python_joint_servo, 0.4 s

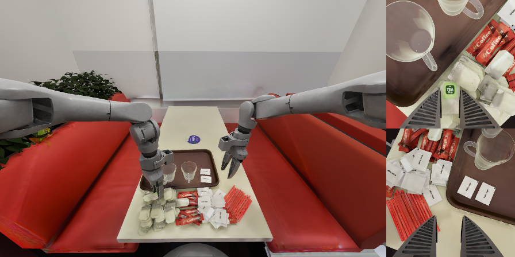R joints 28 -39 -122 -81 30 -11 61, 397 -147 87, -7 20 -98, 94 34 0, 50. L joints -23 45 111 -99 -114 69 24, 303 187 49, 0 0 -100, -71 -71 0, 36. Base. Camera -115 25 637, 87 0 -50, 0 -100 1
right.servo_j([0.492, -0.674, -2.127, -1.421, 0.530, -0.193, 1.063])
right.gripper.move(0.050)
left.servo_j([-0.395, 0.793, 1.940, -1.733, -1.987, 1.201, 0.412])
left.gripper.move(0.036)
base.move(0.000, 0.000, 0.000)

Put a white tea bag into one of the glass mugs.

right.gripper.move(0.051)
left.servo_j([-0.399, 0.797, 1.940, -1.733, -1.991, 1.202, 0.413])
left.gripper.move(0.033)
